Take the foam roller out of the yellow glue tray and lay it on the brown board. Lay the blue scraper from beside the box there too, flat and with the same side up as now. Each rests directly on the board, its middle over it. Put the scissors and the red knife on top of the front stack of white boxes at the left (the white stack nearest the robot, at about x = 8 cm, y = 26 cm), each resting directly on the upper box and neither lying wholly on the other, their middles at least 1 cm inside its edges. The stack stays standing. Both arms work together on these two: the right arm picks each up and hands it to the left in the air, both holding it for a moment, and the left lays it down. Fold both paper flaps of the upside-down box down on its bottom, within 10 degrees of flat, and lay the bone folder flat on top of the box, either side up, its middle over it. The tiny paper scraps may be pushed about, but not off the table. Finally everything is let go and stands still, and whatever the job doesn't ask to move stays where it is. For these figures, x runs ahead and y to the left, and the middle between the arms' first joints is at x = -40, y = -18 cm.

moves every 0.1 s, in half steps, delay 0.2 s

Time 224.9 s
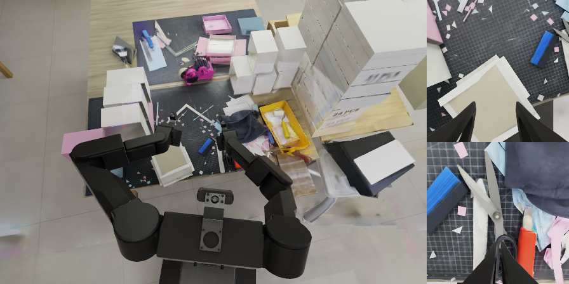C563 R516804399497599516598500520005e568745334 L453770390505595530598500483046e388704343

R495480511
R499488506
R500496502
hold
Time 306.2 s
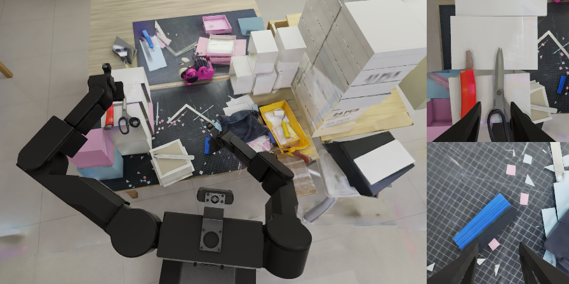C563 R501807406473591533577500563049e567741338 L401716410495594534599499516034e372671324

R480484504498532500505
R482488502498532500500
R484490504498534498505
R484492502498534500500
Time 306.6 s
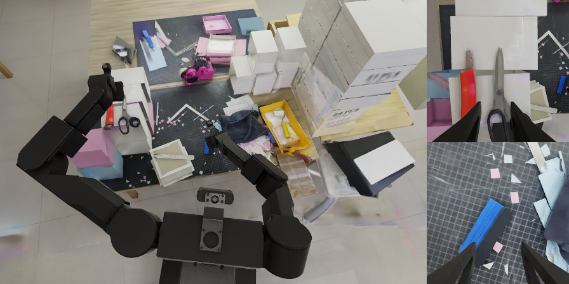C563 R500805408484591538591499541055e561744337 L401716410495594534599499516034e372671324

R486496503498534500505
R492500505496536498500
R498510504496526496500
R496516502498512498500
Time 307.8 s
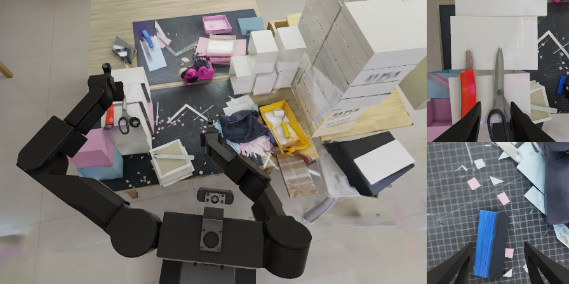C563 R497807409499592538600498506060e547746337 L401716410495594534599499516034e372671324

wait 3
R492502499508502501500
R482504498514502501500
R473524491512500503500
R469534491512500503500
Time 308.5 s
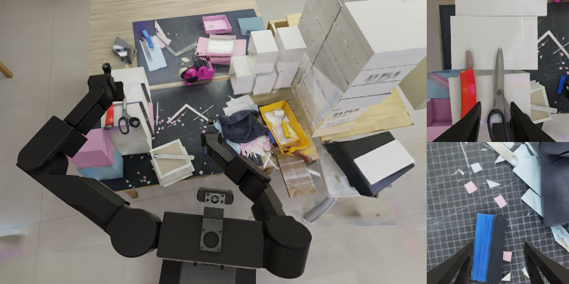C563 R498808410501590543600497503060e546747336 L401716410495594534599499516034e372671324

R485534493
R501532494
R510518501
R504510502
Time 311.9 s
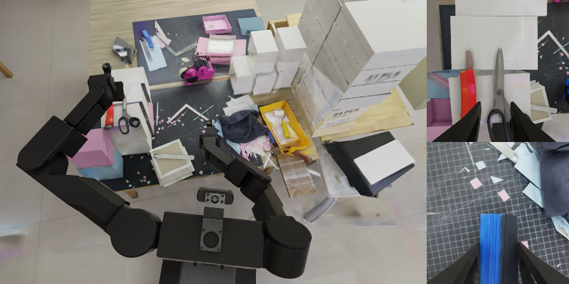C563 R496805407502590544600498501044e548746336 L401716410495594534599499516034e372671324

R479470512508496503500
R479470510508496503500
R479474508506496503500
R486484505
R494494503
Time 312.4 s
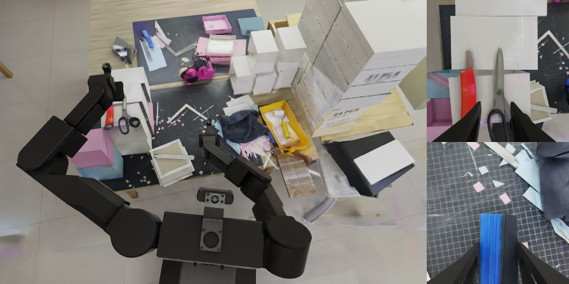C563 R495802408501589546600498502044e548746337 L401716410495594534599499516034e372671324

R496498500
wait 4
R521496484
R545492469500498500500
R569494461500496500500
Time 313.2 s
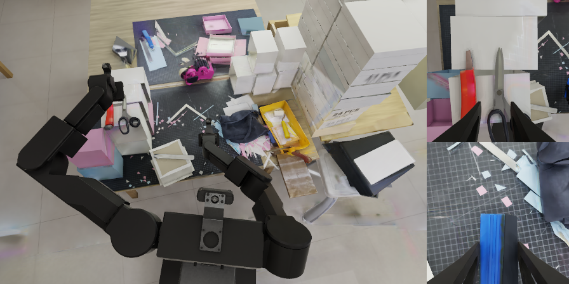C563 R494800408500588548600499503044e551746336 L401716410495594534599499516034e372671324

R584508454
R572504451498496500500
R537498464500494502500
R541498464
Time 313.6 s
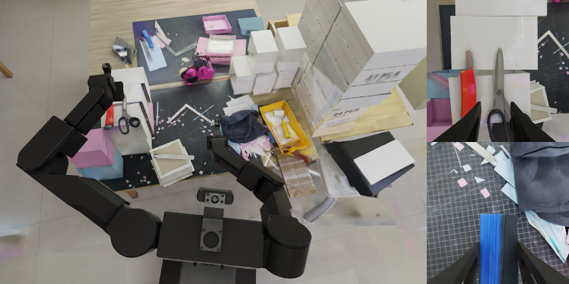C563 R508798402499588548600499504044e564748333 L401716410495594534599499516034e372671324

R554500459498496500500
R567500449
R559508464
R549504463
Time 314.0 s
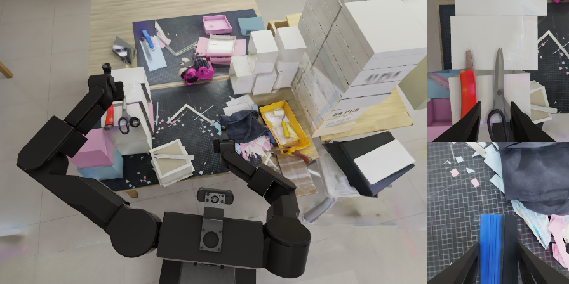C563 R517796396497587549600499507044e575749328 L401716410495594534599499516034e372671324

R546498459498496500500
R566496451
R563504466e552506457
R551502465498498500500e546506455
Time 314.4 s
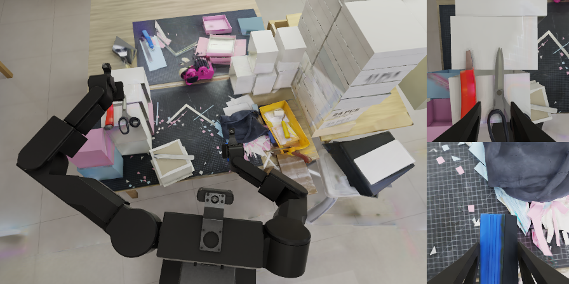C563 R526794389497587549600498509044e585749322 L401716410495594534599499516034e372671324

R546498459
R570496451496498500500
R563502466
R551498467498500500500
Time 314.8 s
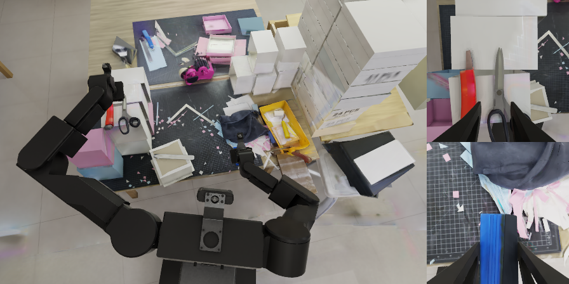C563 R537793383497587549599498510044e595748315 L401716410495594534599499516034e372671324

R546496459498496502500
R568496451
R563502466
R551500469498500500500e539490450
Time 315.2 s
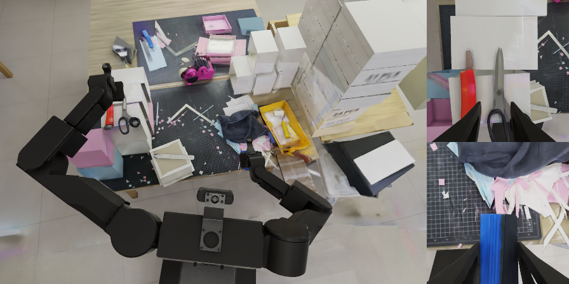C563 R547792377496587548599498512044e605745307 L401716410495594534599499516034e372671324

R551500465498496502500
R576502454
R569502469
R558502476498500500500
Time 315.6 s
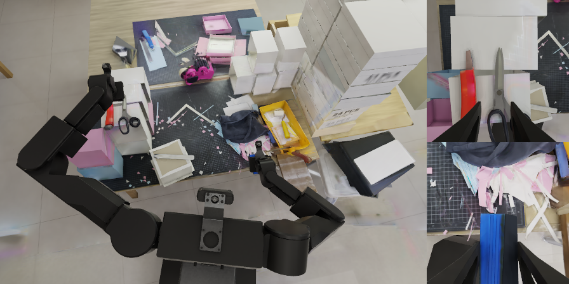C563 R557791371494587548599499514044e613742298 L401716410495594534599499516034e372671324

R554506477
R585510468498500498500
R572510477497502494500
R565512486
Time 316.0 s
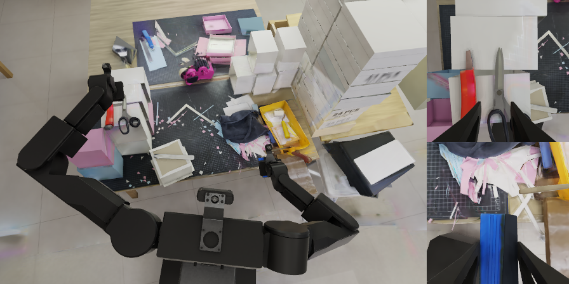C563 R567790368492587549599500516044e620736291 L401716410495594534599499516034e372671324

R565518488496498500500
R595524481494502497500
R591520487495508492500e522474462
R577520488496506496500e515480468
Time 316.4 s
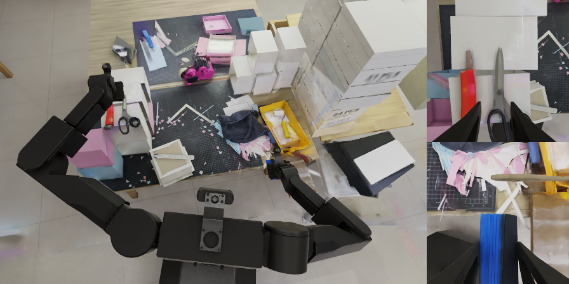C563 R577791366490586549598500520044e626730284 L401716410495594534599499516034e372671324

R569524487498500500500
R595526483496502496500
R591520487493508495500
R581518488495506494500
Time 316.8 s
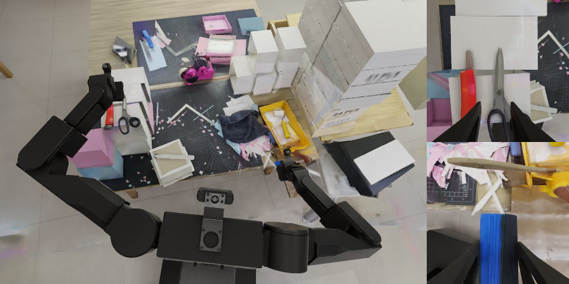C563 R588793365489586550598500522044e629725279 L401716410495594534599499516034e372671324

R575520489
R595526481496502496500
R589520485495506494500
R585524486494508497500
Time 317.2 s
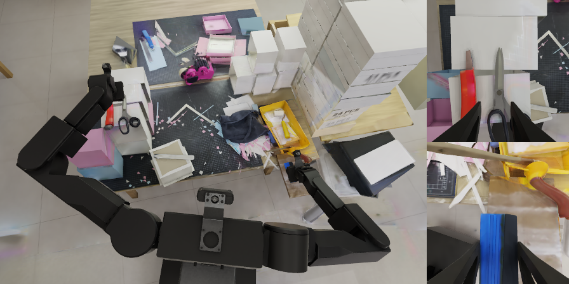C563 R599795364488586550597500524044e632720277 L401716410495594534599499516034e372671324

R577532486496502498500
R589536485496504496500
R575554485495508494500
R549572489495508494500e486538501
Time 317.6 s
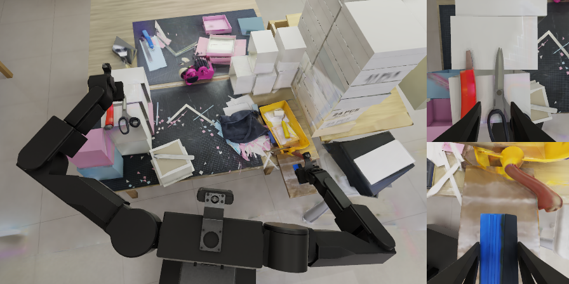C563 R610799363487586549597501525044e632719276 L401716410495594534599499516034e372671324

R523568488496504498500e484542504
R501560488496504504500
R513528489
R523514488496504496500
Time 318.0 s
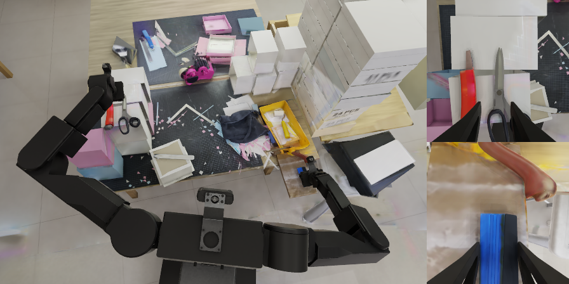C563 R613809363488586549597500524044e631722276 L401716410495594534599499516034e372671324

R517508490496504498515
R515508490498504498515
R515508492498504498511
R513508491
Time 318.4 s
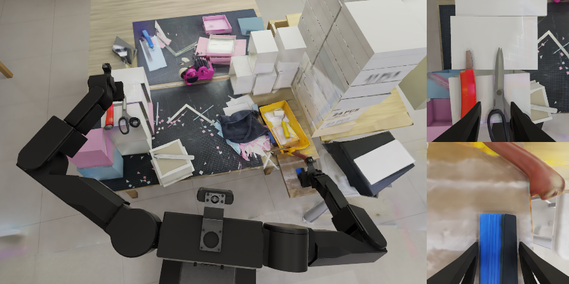C563 R614809363488586549597500523056e630724277 L401716410495594534599499516034e372671324

R511508491
R511508491
R511508491
R511480493
R510450495500504498500
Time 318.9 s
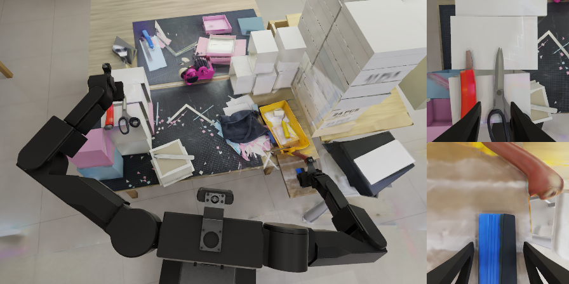C563 R614809363489586550597500523058e631722276 L401716410495594534599499516034e372671324

R500408504504502500495
R476378526509498505495
R459398556513496505494
R455428573512498503500
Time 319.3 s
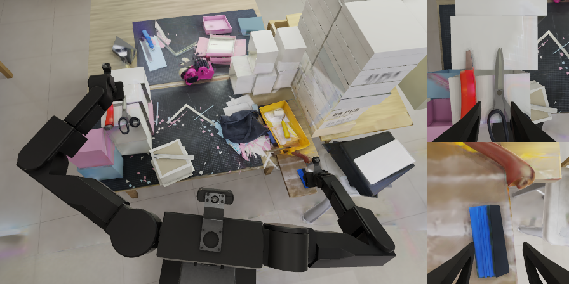C563 R619799361493588547599499516053e633718274 L401716410495594534599499516034e372671324

R448444585511498505500
R440462588511496507500
R451474591511498505500
R460484588508502503500e469550555
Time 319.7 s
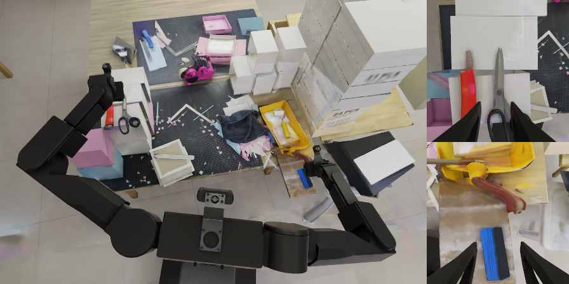C563 R614789373493586550599499515051e632719278 L401716410495594534599499516034e372671324

R473488557506500501500e479532534
R471486557507500505494
R475482571506502501494
R471476593508502501500
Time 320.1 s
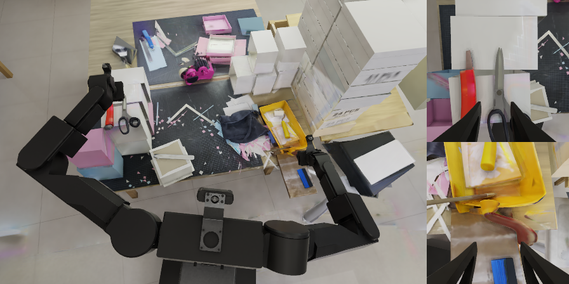C563 R610790383493586551599500514048e627726287 L401716410495594534599499516034e372671324

R458486562507498505500
R467490555
R476488565504500500500
R468482589508502501500
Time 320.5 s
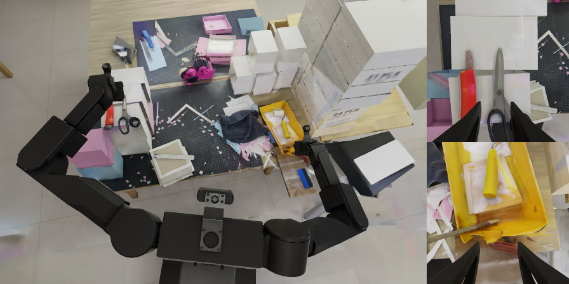C563 R607789394494585553599500511044e622729296 L401716410495594534599499516034e372671324

R460480564506498503500
R469500553
R481508556504500500500
R478506566506502501500
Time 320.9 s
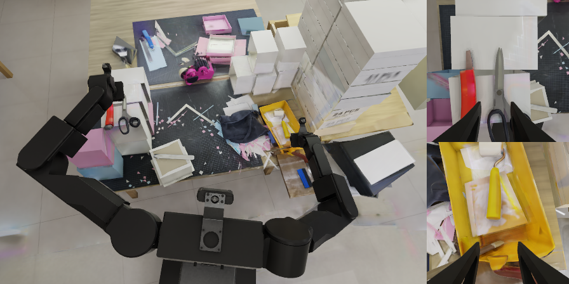C563 R603789405494584554599500510044e617731305 L401716410495594534599499516034e372671324

R469496551506498503500
R481504532
R490510523
R492510521
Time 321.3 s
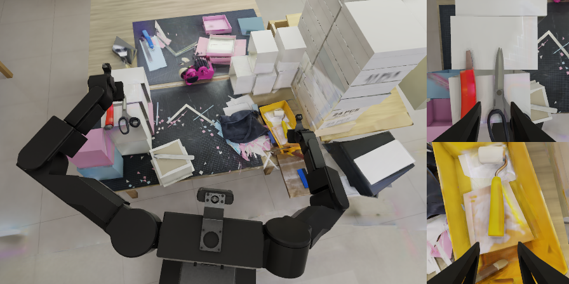C563 R601793413494583555600501508044e613732312 L401716410495594534599499516034e372671324

R480504524
R476498524504496500500
R482494524
R482494524504496502500
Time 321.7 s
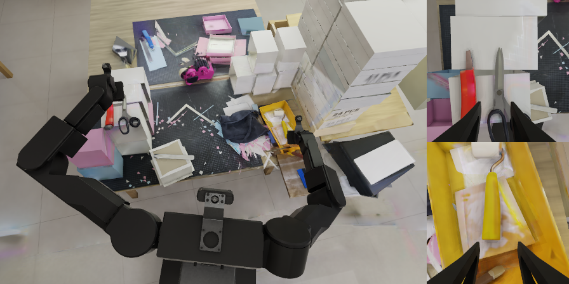C563 R603798414496584555600501507044e611733314 L401716410495594534599499516034e372671324

R482496524504496502500
R482494524
R482488520504496500500
R484482518504496500500
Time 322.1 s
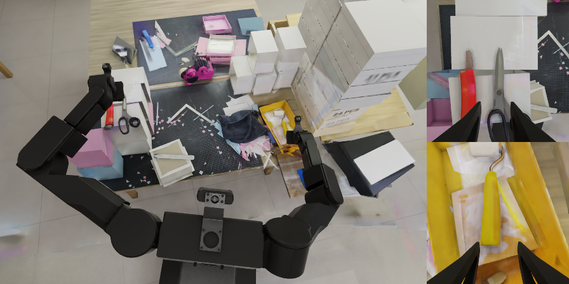C563 R603800415496584554600501507044e609733315 L401716410495594534599499516034e372671324

R482478518506496499500
R482478520506494499500
R480478518506494501500
R485482515e494504505
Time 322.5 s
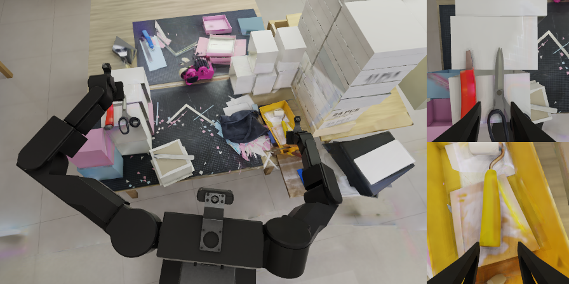C563 R603801415496584554600500507044e609733316 L401716410495594534599499516034e372671324

R489490509
R488496505
R494500501
hold
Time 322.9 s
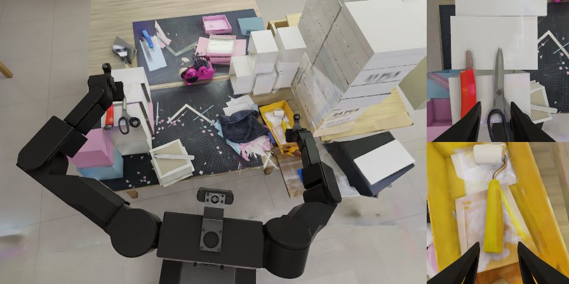C563 R601798417495583556600500508044e608733317 L401716410495594534599499516034e372671324

hold
hold
hold
hold
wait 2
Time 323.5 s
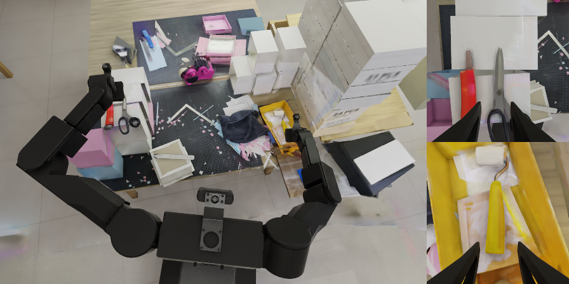C563 R601798418495582557600500509044e607734317 L401716410495594534599499516034e372671324

R496514502498498498500
R497526506
R501532510
R511530509
R517524510
R517524508
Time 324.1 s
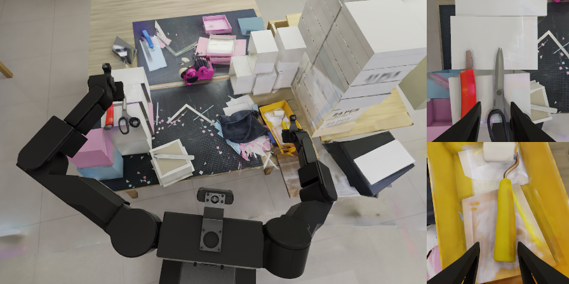C563 R598803419493582556599501511044e605735320 L401716410495594534599499516034e372671324

R514518503
R514508501
R514498501500500496470
R514498501500500496470
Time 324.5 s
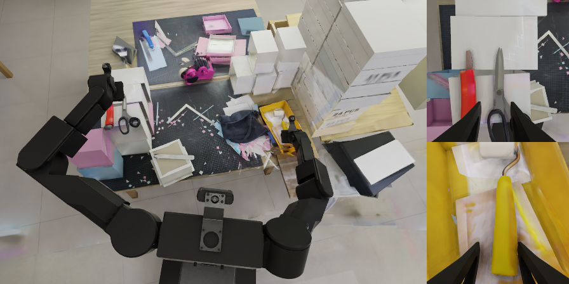C563 R598806420493583556599501510044e602734322 L401716410495594534599499516034e372671324

R514498501500500498482
R514498501500502498492
R514498501500502498492
R508498501500500498492
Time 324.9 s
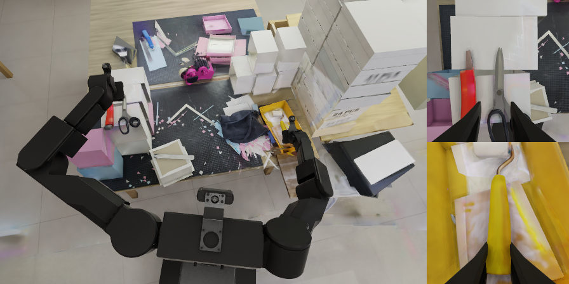C563 R599806420493583556599501511023e602734322 L401716410495594534599499516034e372671324

R506480499
R502464496
R497438494
R495426492
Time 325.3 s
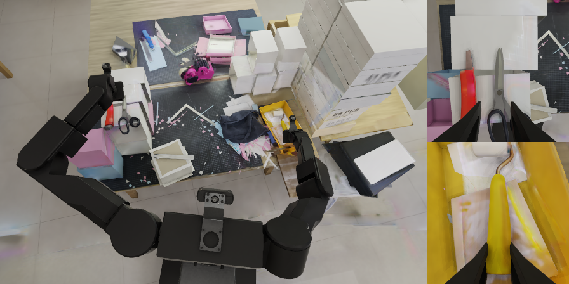C563 R600804420495584555599499510022e604733322 L401716410495594534599499516034e372671324

R491432491
R487438493
R487458493
R491472495
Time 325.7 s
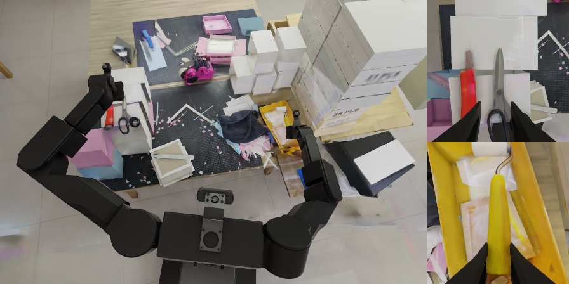C563 R600791419496583555599499510022e609731317 L401716410495594534599499516034e372671324

R495488494
R497496494
R499500494
R499500494
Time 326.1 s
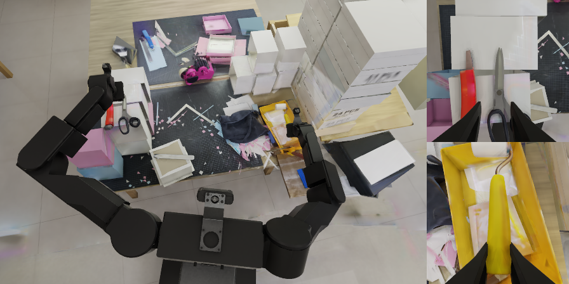C563 R599787419495583556599499511022e611731316 L401716410495594534599499516034e372671324

R499502494
R500502496
hold
hold
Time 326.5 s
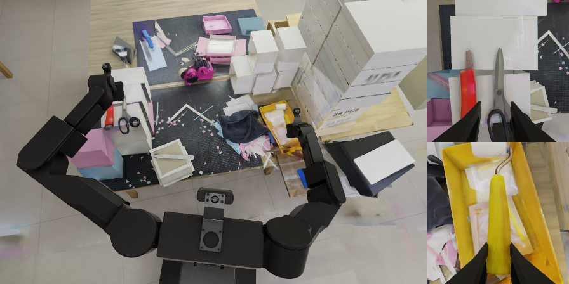C563 R599788418494583556599499511022e611731315 L401716410495594534599499516034e372671324

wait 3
R503500470
R505498443502500502490
R509498423504496500490
R503496423506496499490
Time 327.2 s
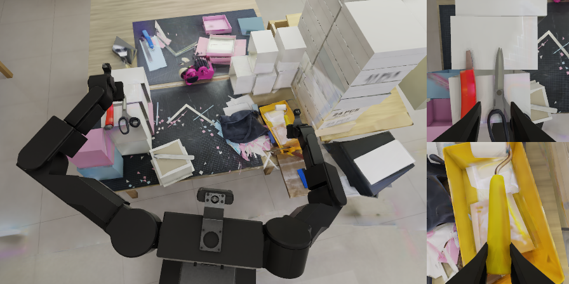C563 R600788413494582556599500510022e614732310 L401716410495594534599499516034e372671324

R493488430508496501490
R488488457506494501490
R492490455506494499490
R497490444506498501490
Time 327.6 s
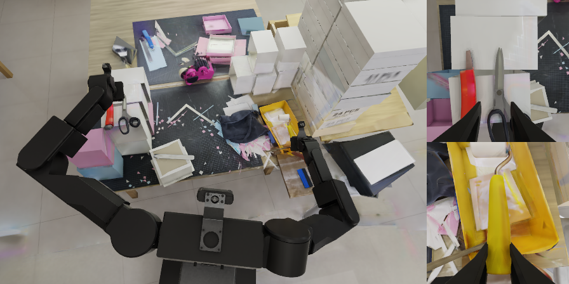C563 R601788398493582557599500512022e621732296 L401716410495594534599499516034e372671324

R503494423504498500490
R503500447
R494492454506496501490e511498451
R495486448508496503490e514494440
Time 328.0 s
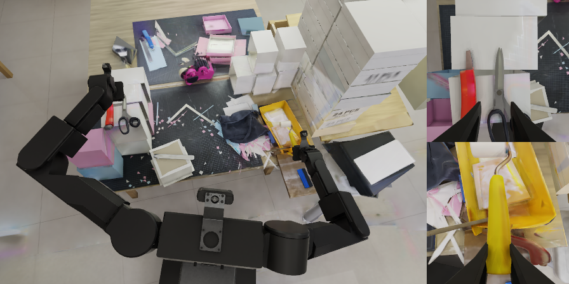C563 R603788386494581559599499512022e625731285 L401716410495594534599499516034e372671324

R498498422504496502490
R505500445
R500490454504498500490
R497486448508498501490
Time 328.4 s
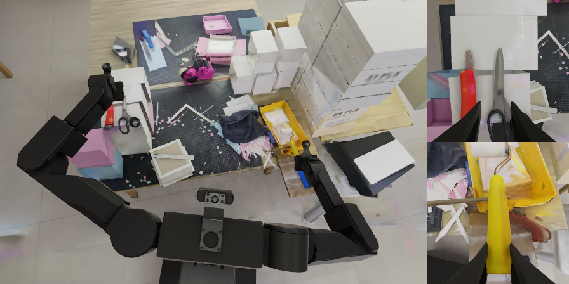C563 R603788374492579561599500513022e629728274 L401716410495594534599499516034e372671324

R500496422
R503502443500498498490
R497494452504496500490
R499490446508498501490
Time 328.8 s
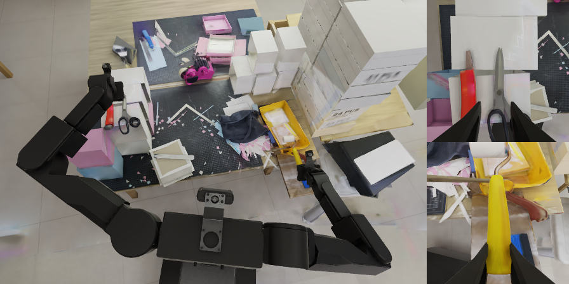C563 R604787363491577563599500514022e632721265 L401716410495594534599499516034e372671324

R506500419502496500490
R503502445
R498518460e500492476
R494534462506500499490e494510476
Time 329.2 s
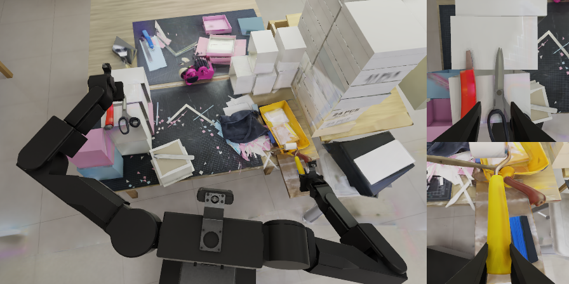C563 R605786351490575565599500515022e634714258 L401716410495594534599499516034e372671324

R492544459
R487562467
R489570487
R497558492
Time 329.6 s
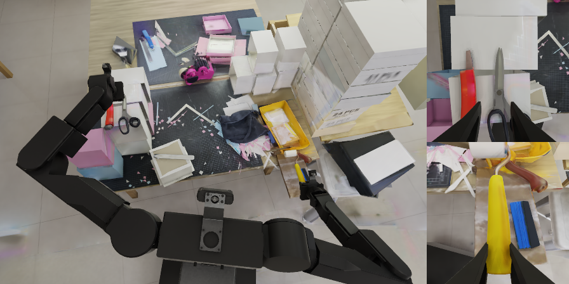C563 R603791346490573568599499516022e634714255 L401716410495594534599499516034e372671324

R501562494
R504562500
R506562501
R500554496
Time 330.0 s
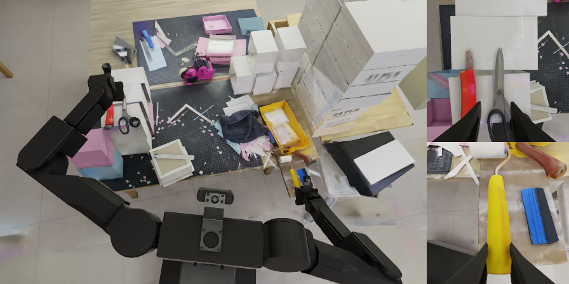C563 R603802345490572569599499516022e631721254 L401716410495594534599499516034e372671324

R504526502
R507510507
R505506506500500500516
R503506506500500500516
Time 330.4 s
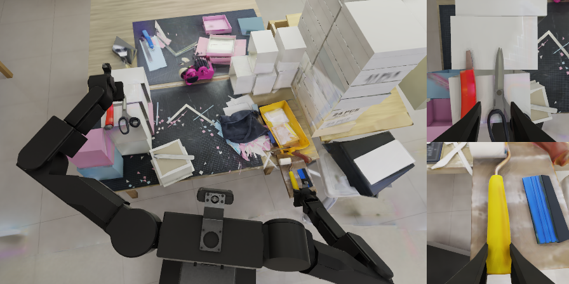C563 R602808344490573568599500515022e629725254 L401716410495594534599499516034e372671324

R505506506502500500512
R504506504
R502508500
R496504500
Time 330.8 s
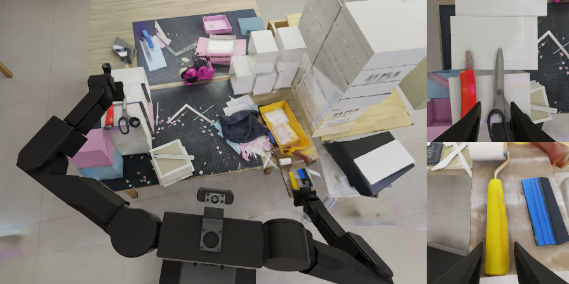C563 R603808344489572568599500515036e629725255 L401716410495594534599499516034e372671324

hold
R499480490
R504460480
R501442466
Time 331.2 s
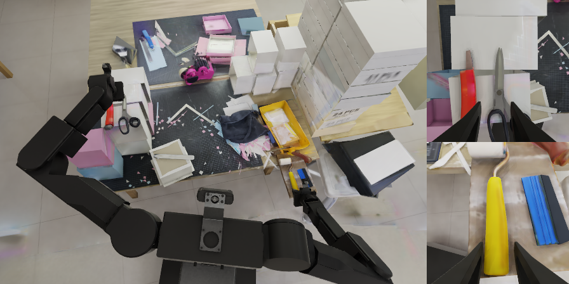C563 R603808344489572568599500515036e630723254 L401716410495594534599499516034e372671324

R503432466e522428478
R495444474e516444482
R490460481
R493478491
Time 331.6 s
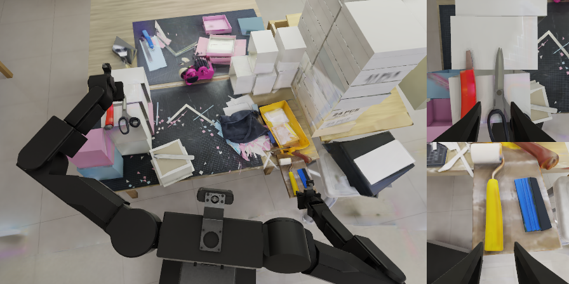C563 R604798338490573568599500515036e633716252 L401716410495594534599499516034e372671324

R493488495
R496494498
R496494496
R496494498
